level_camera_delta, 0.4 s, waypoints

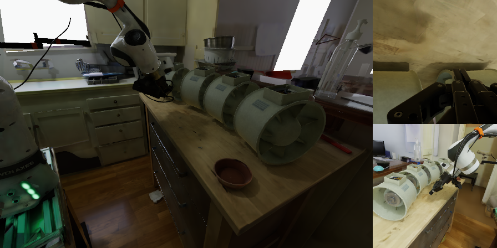R -103 227 789, 19 74 65, -88 -16 44, 5. Camera 321, 1 45 89, 100 -3 0

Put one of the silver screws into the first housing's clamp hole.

R491391519507542541495
